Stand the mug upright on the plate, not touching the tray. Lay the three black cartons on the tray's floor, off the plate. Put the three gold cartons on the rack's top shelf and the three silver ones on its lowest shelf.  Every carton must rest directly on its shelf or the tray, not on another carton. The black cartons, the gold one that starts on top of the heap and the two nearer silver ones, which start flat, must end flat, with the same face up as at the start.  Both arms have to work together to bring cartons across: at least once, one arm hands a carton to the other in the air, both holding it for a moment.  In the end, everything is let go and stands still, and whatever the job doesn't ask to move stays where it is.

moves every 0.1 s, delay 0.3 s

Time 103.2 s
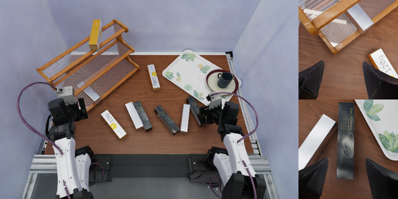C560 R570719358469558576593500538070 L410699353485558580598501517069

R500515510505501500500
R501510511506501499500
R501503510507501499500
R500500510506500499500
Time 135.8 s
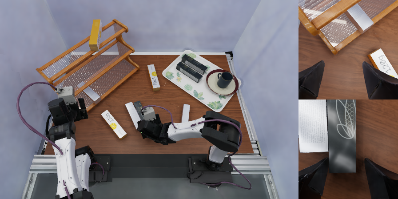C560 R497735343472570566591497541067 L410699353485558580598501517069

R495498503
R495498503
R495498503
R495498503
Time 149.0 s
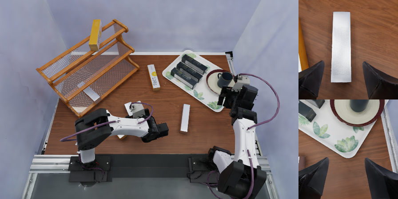C560 R596696369512557581599500485067 L480723351464548580591500541069

L492517509504500505500
L492511508504500505500
L491507507503500505500
L494503503501500502500
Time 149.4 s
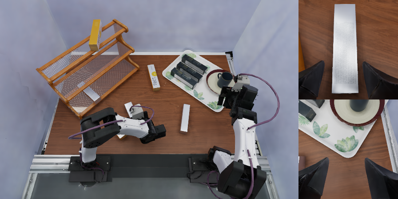C560 R596696369512557581599500485067 L478732353463547580592503540069

L499502500500499499500
hold
L497500499
L496501499
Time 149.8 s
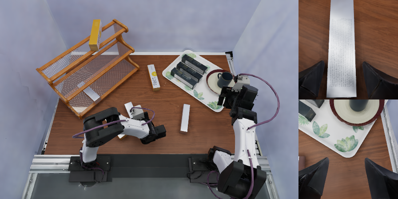C560 R596696369513557581599500484067 L479735353464547581592501540069

L496500499
L496500499
L496500499
L496500499
L496501499
L496501499
L496500499
L496500499
L496500499
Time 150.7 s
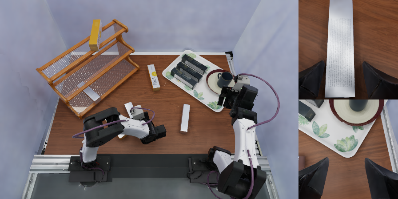C560 R596696369513557581599500484067 L480735354464547581591500540069

L496500499
L496500499
L496500499
L497500500
L498500500
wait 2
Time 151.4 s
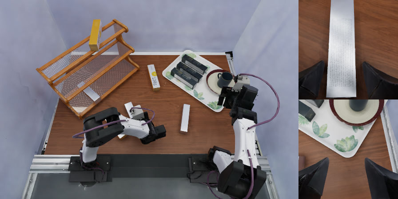C560 R596696369513557581599500484067 L479735353464547581591500541069

hold
L500501501500500500460
L500501501500500500460
L500501501500500500460
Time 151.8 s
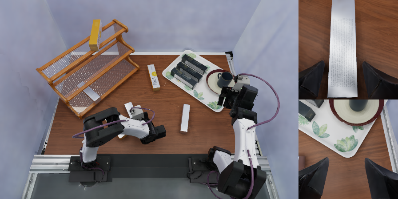C560 R596696369513557581599500484067 L479735353463547580591501541069

L500501501500500500461
L500501501500500500463
L500500501500500500463
L500500501500500500463
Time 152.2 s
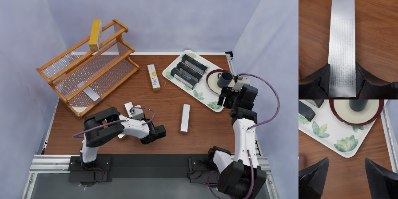C560 R596696369513557581599500484067 L479735353463547580591501541037

L499487503502500500490
L499473505503500501490
L500452505504500500490
L502432506504500499490
L494423518505497497490
L480424529505493499490
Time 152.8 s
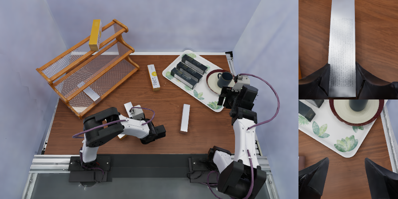C560 R596696369513557581599500484067 L478734353462547580591503541037

L462454546504489501490
L453481558504488502490
L452498564504489502490
L455505567504491501490
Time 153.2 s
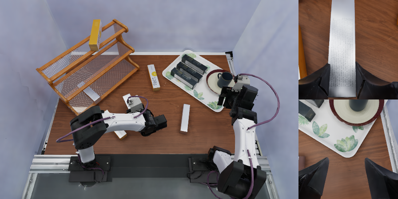C560 R596696369513557581599500484067 L477716359461547579589496546037

L462490569505493497490
L466478572507494495490
L466479568506495495490
L467480566506495495490
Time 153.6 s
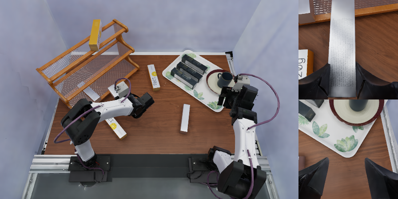C560 R596696369513557581599500484067 L459717376446547570579499561037

L471487560505497496490
L474493554504497497490
L479496547505499498490
L483495543507501498490
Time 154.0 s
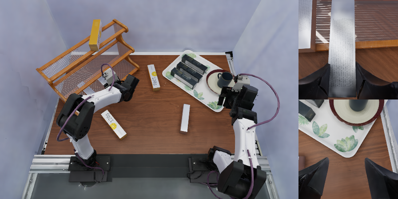C560 R596696369513557581599500484067 L446715392441548565572496569037

L488499535508502498490
L491503529507503499490
L496508521507503499490
L500513514505503500490
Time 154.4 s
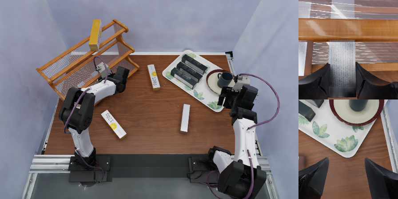C560 R596696369513557581599500484067 L435718403438551560568497573037

L502513509505502500490
L503510509505501500490
L503507510506501499490
L503505509507501499490
